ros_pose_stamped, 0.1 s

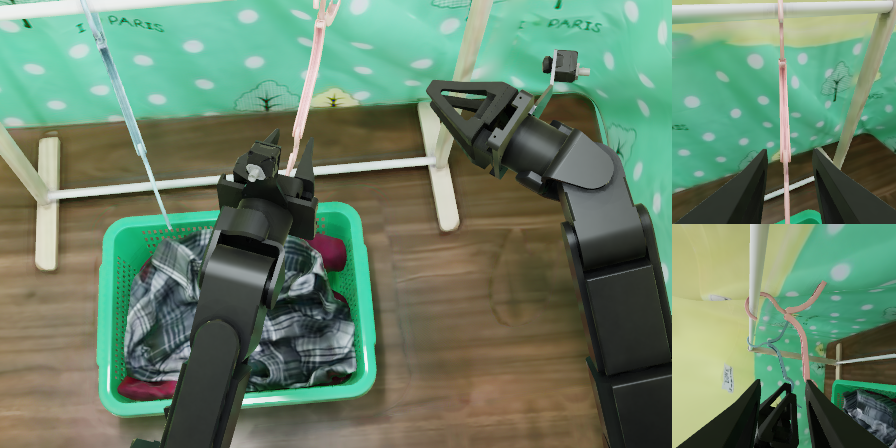R 527 -111 414, 69 72 -8, 12 -23 -97, 35. L 520 47 366, 91 -39 -15, -40 -92 0, 35. Camera 89 59 1156, 39 -5 -92, -14 -99 0
right_pose: {position: {x: 0.5272, y: -0.1107, z: 0.4141}, orientation: {x: -0.711, y: 0.189, z: -0.331, w: 0.592}}
right_gripper: {position: 0.0349}
left_pose: {position: {x: 0.5200, y: 0.0468, z: 0.3660}, orientation: {x: 0.742, y: -0.156, z: 0.638, w: 0.131}}
left_gripper: {position: 0.0350}

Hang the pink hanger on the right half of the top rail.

right_pose: {position: {x: 0.5272, y: -0.1105, z: 0.4142}, orientation: {x: -0.711, y: 0.188, z: -0.332, w: 0.591}}
right_gripper: {position: 0.0360}
left_pose: {position: {x: 0.5216, y: 0.0497, z: 0.3668}, orientation: {x: 0.743, y: -0.150, z: 0.640, w: 0.128}}
left_gripper: {position: 0.0358}
